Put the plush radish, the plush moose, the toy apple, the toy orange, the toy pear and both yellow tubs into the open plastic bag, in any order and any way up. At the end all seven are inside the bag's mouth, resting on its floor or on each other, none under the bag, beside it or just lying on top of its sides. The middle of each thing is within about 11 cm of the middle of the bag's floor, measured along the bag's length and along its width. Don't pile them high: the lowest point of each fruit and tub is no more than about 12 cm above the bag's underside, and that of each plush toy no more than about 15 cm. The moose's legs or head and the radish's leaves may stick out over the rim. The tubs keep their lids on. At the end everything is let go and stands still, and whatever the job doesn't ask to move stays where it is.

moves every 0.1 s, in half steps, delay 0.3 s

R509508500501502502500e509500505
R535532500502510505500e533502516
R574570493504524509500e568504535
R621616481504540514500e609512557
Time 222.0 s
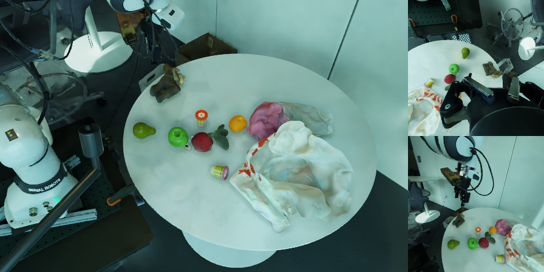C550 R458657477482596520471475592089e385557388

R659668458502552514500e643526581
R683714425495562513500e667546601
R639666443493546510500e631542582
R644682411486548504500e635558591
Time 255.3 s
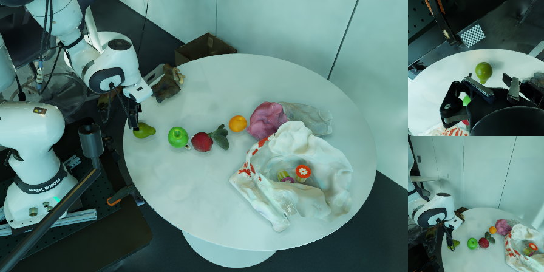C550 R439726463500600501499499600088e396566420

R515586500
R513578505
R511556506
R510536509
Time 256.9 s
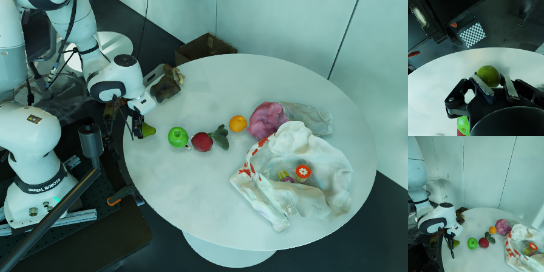C550 R441740463500600500498500600061e404575432

R536410482500492500490
R546380471500490504490
R559370456501490506490
R564372443502488510490
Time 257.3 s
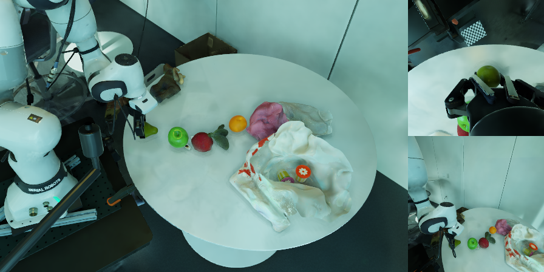C550 R445737462503600499495501600061e402573429

R557396442504490509490
R548418446504490509490
R542436453501486508490
R522456466501488508490
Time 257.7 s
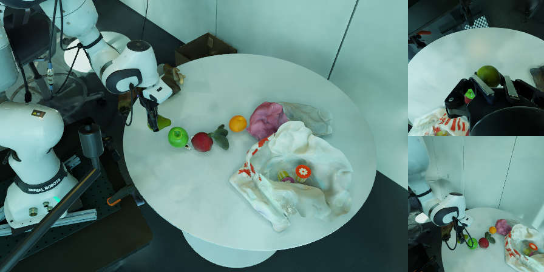C550 R461721456504600499488501599061e401566418

R532462468499488507490
R542462466499486507490
R556458460499484507490
R544464467499488507490
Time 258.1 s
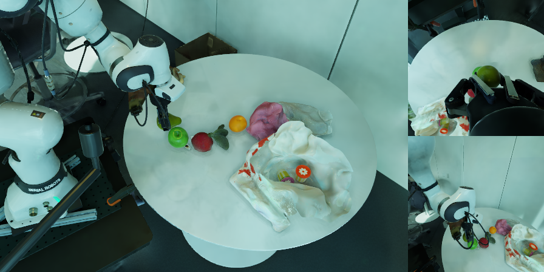C550 R469714450503600500483500599061e403563408

R549464463500486504490
R552466464500484504490
R560464458498482505490
R546472466498488505490
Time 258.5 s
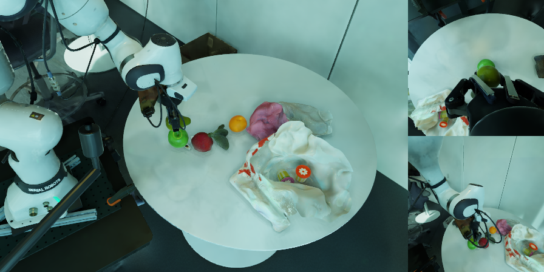C550 R478710446502600500477500597061e404563406

R552474464498488505490
R556478464498486505490
R567480459498484505490
R553484467496488506490
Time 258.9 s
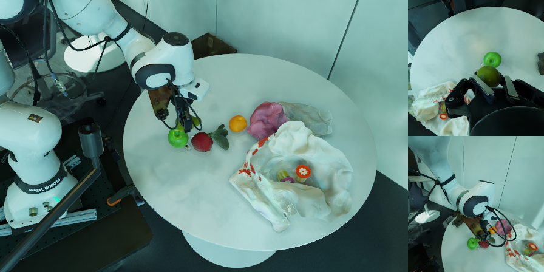C550 R488705441503600501470500595061e406563405

R557486466496488506490
R561488466496486506490
R571488462498484505490
R555490471498488505490
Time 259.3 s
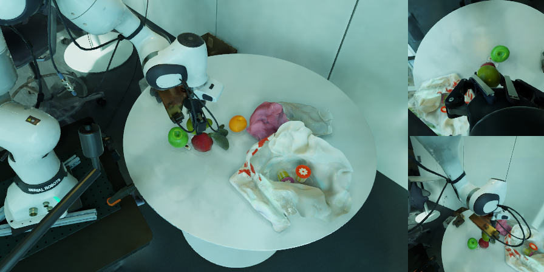C550 R498703435502600501463500593061e409564407

R557492470498488505490
R562494472499486507490
R571492468499484507490
R557494475499488507490
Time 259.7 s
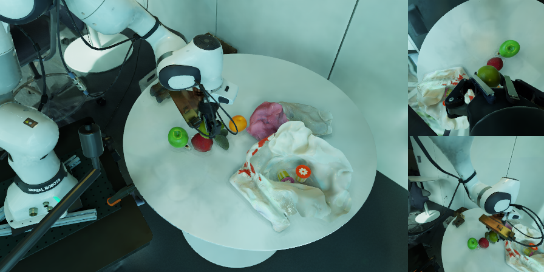C550 R508701429503600500457501590061e413567410

R562498472498488505490
R565500473498488505490
R576500468498486505490
R558500474498490505490
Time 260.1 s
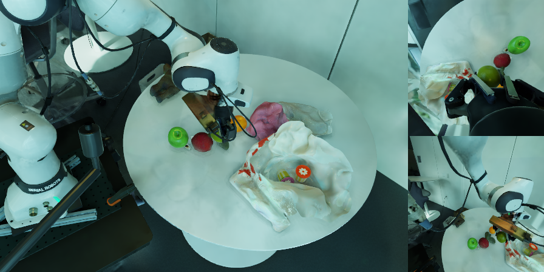C550 R518700424502600500451501587061e419570412

R562504472500490504490
R567506473501490506490
R577508470501488506490
R562506477501490506490
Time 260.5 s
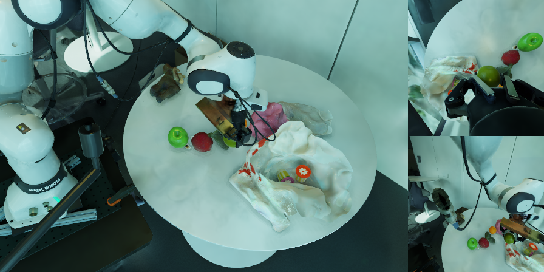C550 R528701419502600500446502584061e425574414

R566514475500490504490
R568522476500490504490
R576526473500490504490
R560520478500494504490
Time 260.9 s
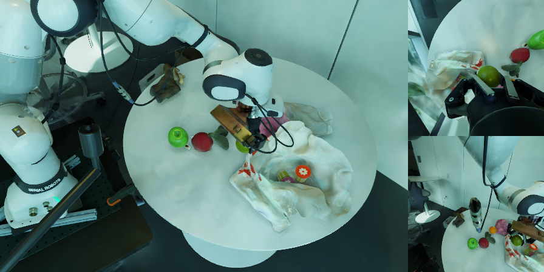C550 R538703414502600500441501581061e433580415

R556534479500494504490
R552548483500492504490
R554560484500492504490
R541546488500494504490
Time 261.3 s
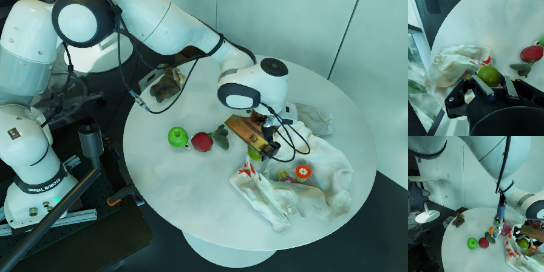C550 R547707409501600500438501578061e440587415

R528556494
R516566502
R510572509
R510558507
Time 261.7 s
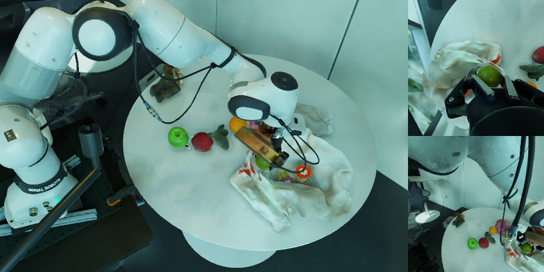C550 R553716406501600499435501576061e447595415

R513552505
R514544502
R514536502
R512530503
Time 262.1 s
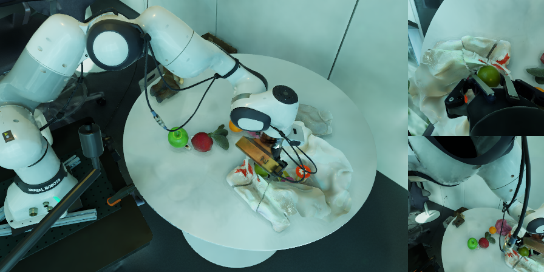C550 R553727407498600499434499575061e451602415

R512524503
R513518505
R511512506
R511510504
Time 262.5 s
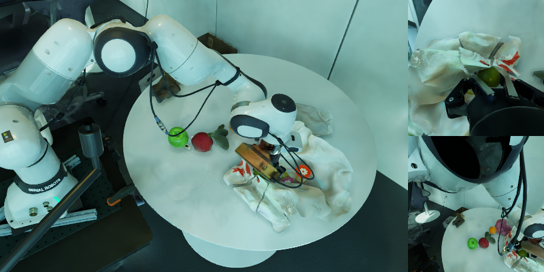C550 R553734407498600499434499575061e453606415

R511510504
R511510504
R511506504
R511500504
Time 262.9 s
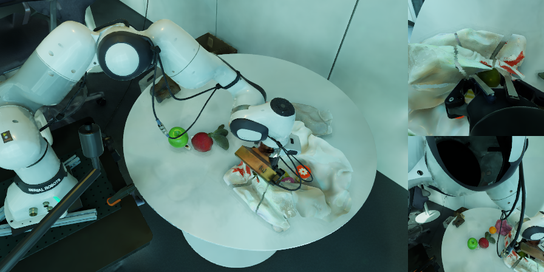C550 R553737407498600499434499575061e454608415

R511496504
R511496504
R508496503
R505496502
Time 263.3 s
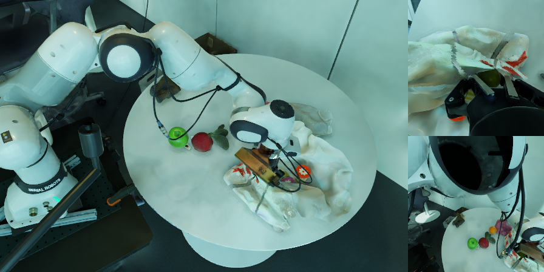C550 R553739407499600499434500575061e454609415

R503496501
hold
hold
hold
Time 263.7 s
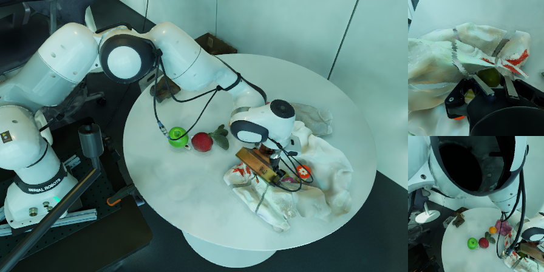C550 R555738407500600500434500575061e455609415

hold
R497498499500500500520
R497498499500500500520
R497498499500500500520
R497498499500500500513
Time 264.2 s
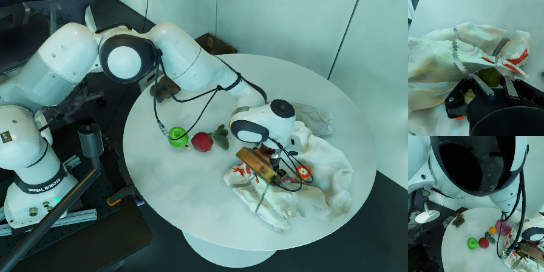C550 R555738407500600500434500575060e455609415

R497470499
R497440499
R491404524500506500500
R478376545499512503500
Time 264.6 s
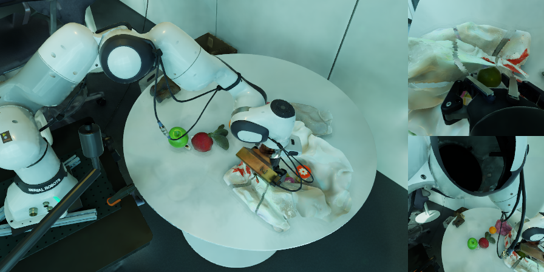C550 R555738407500600500434500575081e454608415

R458392569498518505508
R446418585499522507508
R439450589497526508507
R445474564495522509500
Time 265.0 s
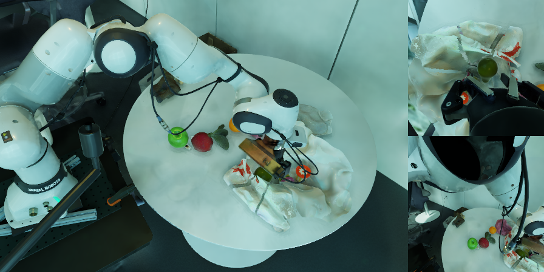C550 R558725413503600501438501578082e451604416

R447486559494524507500
R450488560494528507500
R450486568494532507500
R457484556496526506500
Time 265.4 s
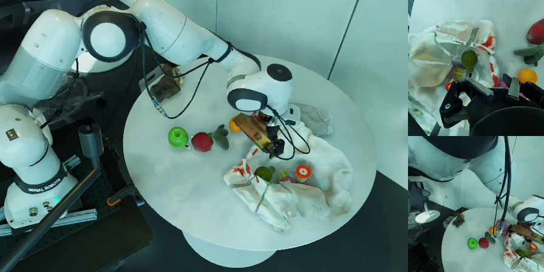C550 R553720427502600502447499585088e446599421

R457484561496528506500
R456488563496530506500
R453490571496534506500
R458490558496526506500
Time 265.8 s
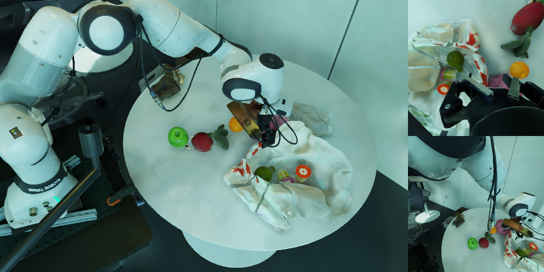C550 R550719438502600501459500591088e443598426

R460494564498526505500
R461500565498528505500
R462502572498530505500
R467504563496524506500
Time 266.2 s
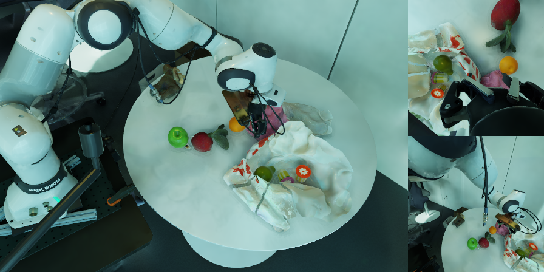C550 R545719449502600501471500596088e440598430

R472512556496520506500
R479516547496514506500
R486520537495512504500
R487520530495510504500
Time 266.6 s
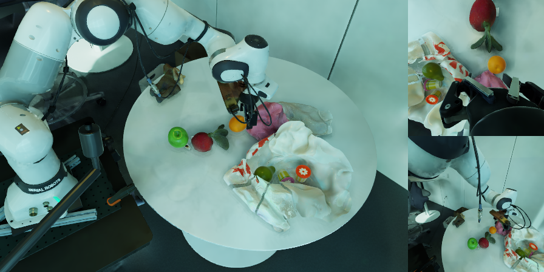C550 R541719460502600502483499599088e437599433

R488518527495508504500
R489514525497508503500
R490510522497506503500
R491508519497506503500
